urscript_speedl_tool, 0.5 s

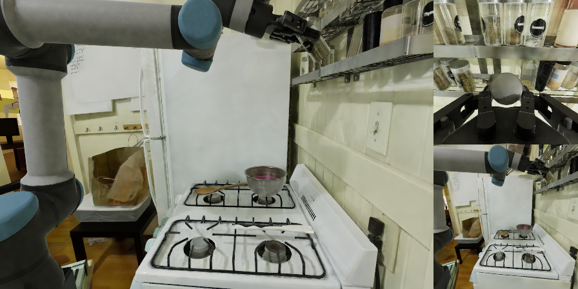R 231 -140 567, 94 35 -3, -3 0 -100, 40. Camera 429, -1 21 98, 100 4 0

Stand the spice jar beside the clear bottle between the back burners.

speedl(in_tool([0.006, 0.000, -0.028, 0.00, 0.00, 0.00]), a=5)
rq_move(254)
